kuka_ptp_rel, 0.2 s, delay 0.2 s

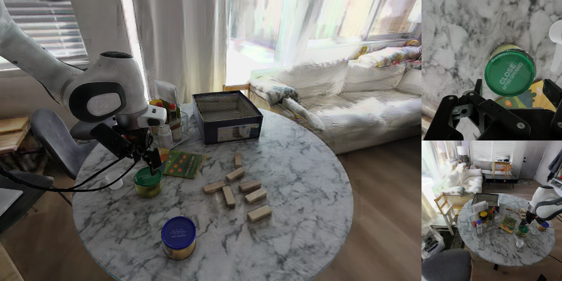R joints -7 12 0 -134 0 147 -2, 519 -63 105, 1 0 -100, 10 100 0, 88. Camera 237 -517 565, 66 47 -58, 58 -81 0

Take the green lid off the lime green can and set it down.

PTP_REL {A1 0.07, A2 1.53, A3 0.03, A4 0.32, A5 -0.02, A6 1.24, A7 0.11}
